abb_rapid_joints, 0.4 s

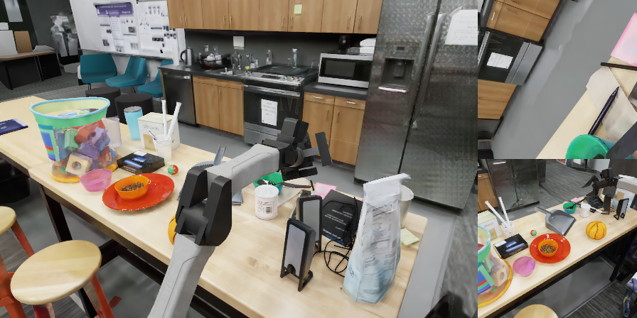R joints -10 126 124 -24 -15 62, 623 -33 183, 89 10 -44, -37 -40 -84, 74. Camera -201 -324 612, 79 44 -44, 47 -88 -3
MoveAbsJ [-10.4,126.5,123.8,-24.1,-14.9,61.7], vmax, fine, tool0;
g_MoveTo 73.9;

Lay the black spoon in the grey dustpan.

MoveAbsJ [-10.7,128.8,122.0,-24.2,-16.2,64.4], vmax, fine, tool0;
